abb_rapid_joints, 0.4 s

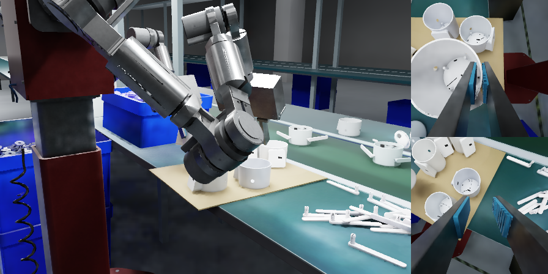R joints 134 -68 47 122 38 -105 -143, 379 -259 164, 44 24 -87, 42 -91 -4, 32. L joints -120 -94 156 -104 -34 86 12, 323 -13 129, 2 -52 -85, -100 2 -4, 7. Camera -183 -924 389, 51 82 -25, 85 -53 0
T_ROB_R: MoveAbsJ [133.5,-68.3,46.5,121.9,38.2,-104.6,-142.9], vmax, fine, tool0;
T_ROB_R: g_MoveTo 32.2;
T_ROB_L: MoveAbsJ [-119.9,-94.1,156.2,-104.5,-34.1,86.4,12.1], vmax, fine, tool0;
T_ROB_L: g_MoveTo 7.2;

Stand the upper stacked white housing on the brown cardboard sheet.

T_ROB_R: g_MoveTo 31.6;
T_ROB_L: MoveAbsJ [-115.0,-96.1,153.4,-103.6,-30.0,87.6,16.3], vmax, fine, tool0;
T_ROB_L: g_MoveTo 0.0;
